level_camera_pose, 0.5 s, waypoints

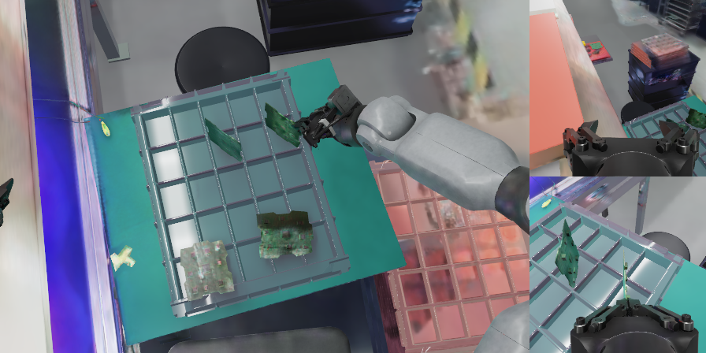R 64 1108 529, -47 80 37, 62 0 79, 4. L -366 684 255, 14 59 79, 98 0 -18, 89. Camera 1216, 0 94 35, 100 0 0
R516777382453580537562500579004 L408671314514559579598500482089

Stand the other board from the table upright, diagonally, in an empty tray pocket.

R516778383454580538562498579000
